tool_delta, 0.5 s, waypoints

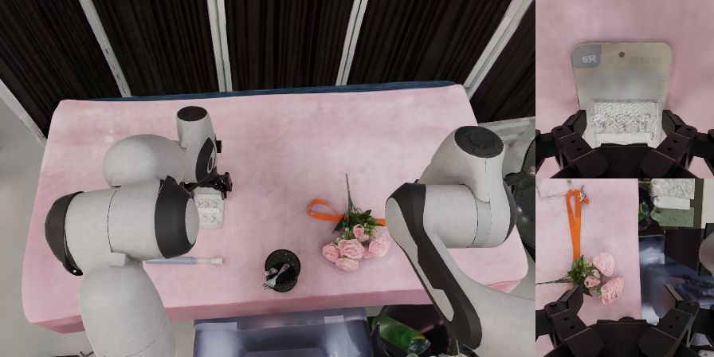R 302 865 339, -1 100 -3, 0 -3 -100, 85. L -188 1139 552, -1 98 -18, 100 0 -4, 85. Camera 1158, -1 88 47, 100 1 0

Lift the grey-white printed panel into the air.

L502500505500501500501
